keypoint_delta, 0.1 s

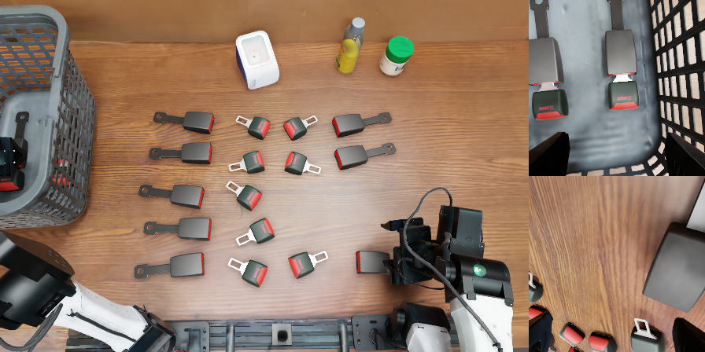R 265 783 145, -30 88 36, 6 39 -92, 73. L -480 667 291, 6 90 43, 100 -4 -5, 59. Camera 888, 1 94 35, 100 -1 0

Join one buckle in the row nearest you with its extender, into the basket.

R504513491507507499500501487 L507461476508493512500490522
